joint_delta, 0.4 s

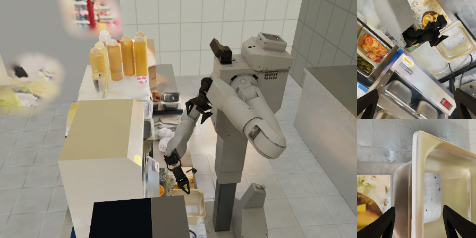R joints -33 -1 72 75 35 34 60, 336 332 98, -40 58 -71, 8 80 60, 55. L joints -20 93 49 -151 10 16 92, 292 245 551, 30 -3 -95, -64 74 -22, 89. Camera 529 1580 1467, -9 -82 -56, -99 11 0

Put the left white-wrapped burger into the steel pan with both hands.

R497494495510486501513501
